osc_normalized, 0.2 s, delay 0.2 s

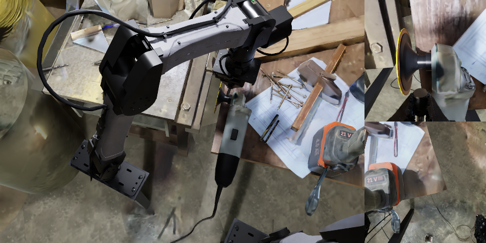R 273 -394 302, 44 2 -90, -1 -100 -2, 94. L 324 28 125, 2 1 -100, 13 -99 0, 12. Camera -70 -31 801, 33 17 -93, 46 -89 0

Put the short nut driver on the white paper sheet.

[0.000, 0.000, 0.000, 0.000, 0.000, 0.000, -1.00, 0.034, -0.152, -0.077, 0.004, -0.005, -0.087, 1.00]
